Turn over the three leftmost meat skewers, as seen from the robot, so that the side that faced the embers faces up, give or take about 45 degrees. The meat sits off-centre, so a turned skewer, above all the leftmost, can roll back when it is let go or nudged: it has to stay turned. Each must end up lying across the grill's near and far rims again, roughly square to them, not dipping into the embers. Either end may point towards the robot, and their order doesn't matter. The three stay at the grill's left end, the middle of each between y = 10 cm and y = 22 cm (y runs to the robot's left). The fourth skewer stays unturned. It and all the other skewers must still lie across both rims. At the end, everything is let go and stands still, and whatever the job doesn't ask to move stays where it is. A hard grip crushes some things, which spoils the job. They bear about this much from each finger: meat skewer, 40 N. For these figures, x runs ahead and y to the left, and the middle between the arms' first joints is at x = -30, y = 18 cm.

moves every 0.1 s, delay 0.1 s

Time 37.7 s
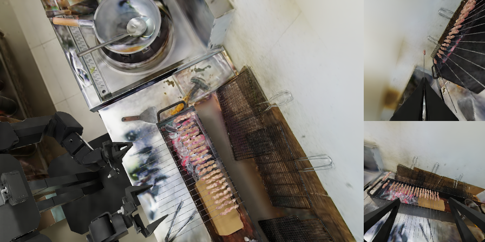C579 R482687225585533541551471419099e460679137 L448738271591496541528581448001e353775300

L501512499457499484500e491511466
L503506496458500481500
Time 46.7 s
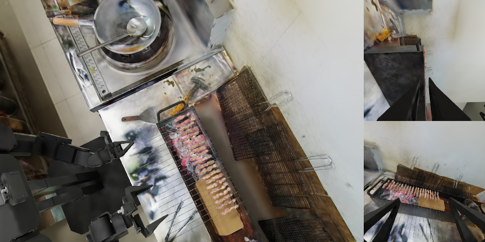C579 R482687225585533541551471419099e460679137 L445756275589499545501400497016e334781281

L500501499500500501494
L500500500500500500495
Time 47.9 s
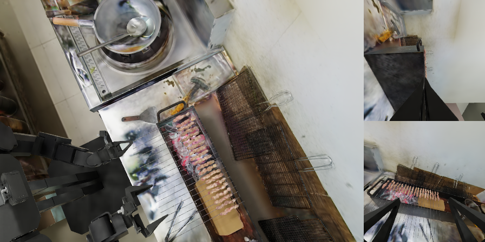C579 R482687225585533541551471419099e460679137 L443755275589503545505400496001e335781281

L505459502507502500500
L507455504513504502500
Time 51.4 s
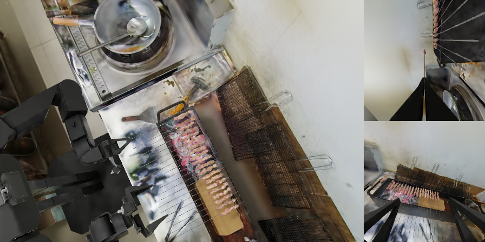C579 R482687225585533541551471419099e460679137 L445741277591497542500600509001e374746331

L501531497500498504500e480528484
L501526497498499503500
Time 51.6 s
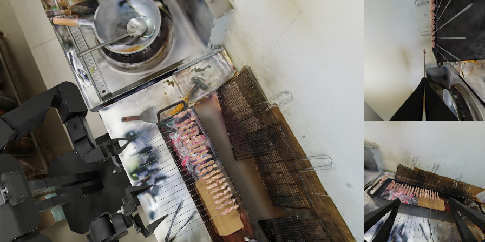C579 R482687225585533541551471419099e460679137 L445747278590498544497599510001e371750330

L503520496
L504515496e488518486
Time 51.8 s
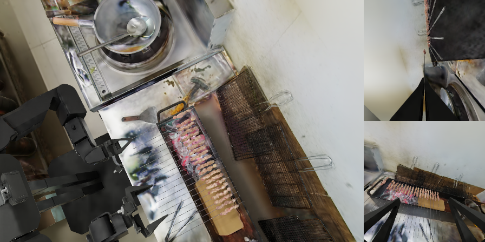C579 R482687225585533541551471419099e460679137 L445749278590499544497600509001e368752329

L503516496e483522484
L499520496497498504500
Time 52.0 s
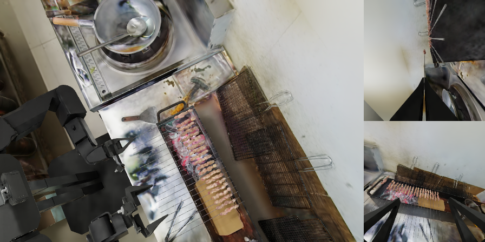C579 R482687225585533541551471419099e460679137 L445751278590498544498599510001e365755327

L502515495
L504509495e490515486
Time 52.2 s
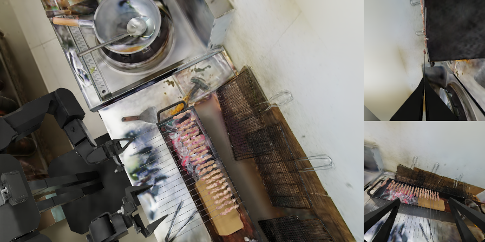C579 R482687225585533541551471419099e460679137 L444753278590499544496599510001e363757326

L503510495e487518483
L500516494497499502500
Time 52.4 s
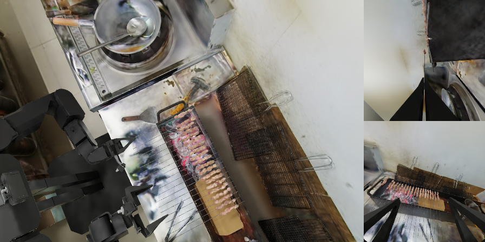C579 R482687225585533541551471419099e460679137 L445753278590498544497599510001e361759324

L501512494
L503508495
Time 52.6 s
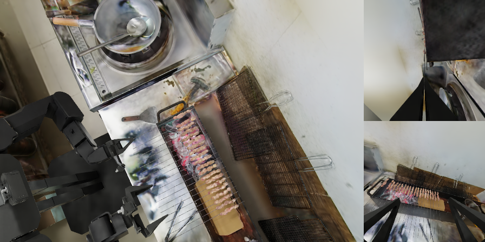C579 R482687225585533541551471419099e460679137 L445755278590499544497599510001e359761323

L503506494
L503506494
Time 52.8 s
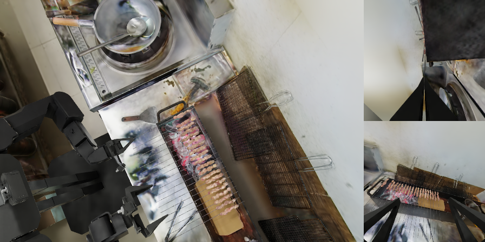C579 R482687225585533541551471419099e460679137 L445755278589499545497599510001e359761323

L503506494
L503505494
L502503496
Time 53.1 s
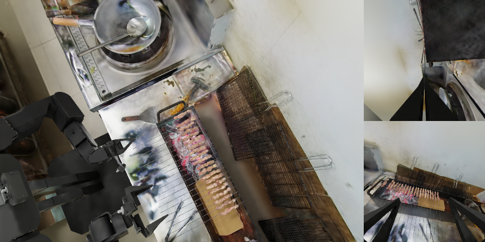C579 R482687225585533541551471419099e460679137 L445755277589499545496599510001e360761323

L500503498
L500503499e497504496
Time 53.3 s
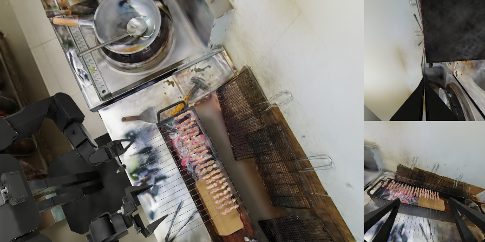C579 R482687225585533541551471419099e460679137 L446755277589499545496599510001e360761322

L500502499
L499502499
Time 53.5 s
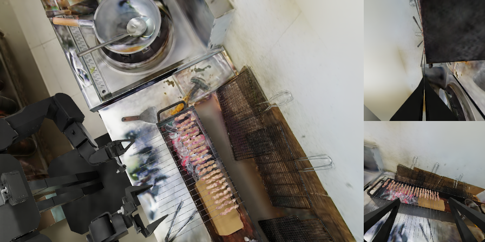C579 R482687225585533541551471419099e460679137 L446756277590499544496599509001e360762322

hold
hold
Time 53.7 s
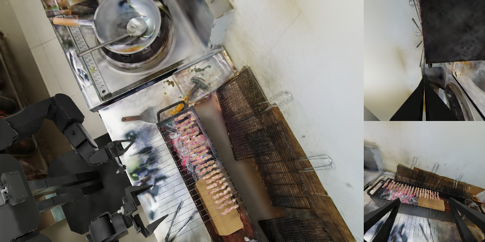C579 R482687225585533541551471419099e460679137 L446756276590499544496599509001e359762321

hold
L500500500500500500534
L500500500500500500534
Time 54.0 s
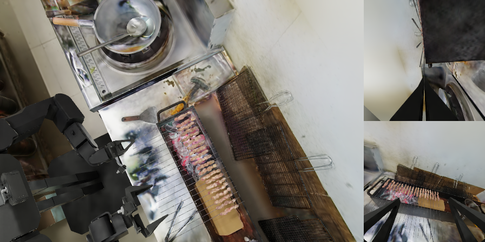C579 R482687225585533541551471419099e460679137 L446756277590499544496599509006e359762321

L500500500500500500522
hold
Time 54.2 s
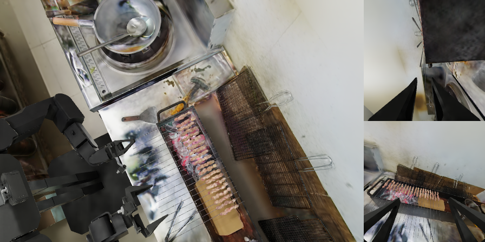C579 R482687225585533541551471419099e460679137 L446756277590499544496599509033e359762321

hold
hold
